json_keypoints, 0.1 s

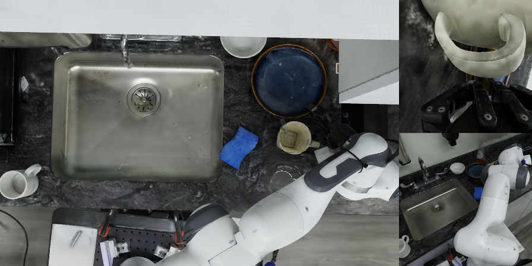R 579 -465 190, 59 55 -59, 44 40 81, 13. Camera 415 -148 1509, 4 0 -100, 11 -99 0
{"arm": {"points": [508.0, -530.4, 260.8, 571.8, -471.4, 176.5, 586.4, -458.2, 203.3]}}

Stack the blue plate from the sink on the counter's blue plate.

{"arm": {"points": [508.0, -529.5, 262.9, 575.1, -467.9, 184.1, 583.8, -460.0, 200.3]}}
